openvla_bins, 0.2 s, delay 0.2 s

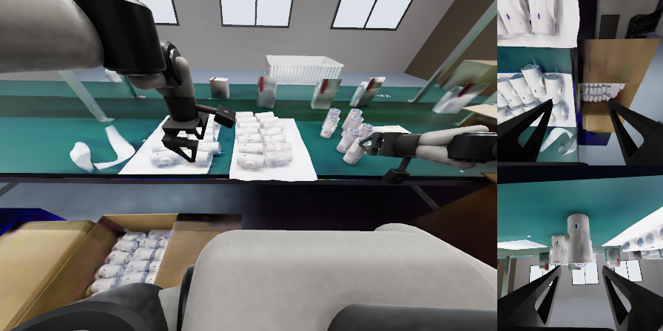R 411 -70 462, -4 -18 98, -100 -6 -5, 67. L -141 -50 372, -3 67 74, -1 74 -67, 89. Base. Camera 390, 2 -69 -72

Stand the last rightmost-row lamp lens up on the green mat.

132 114 100 134 129 131 193 128 128 128 128 128 128 253 128 128 128
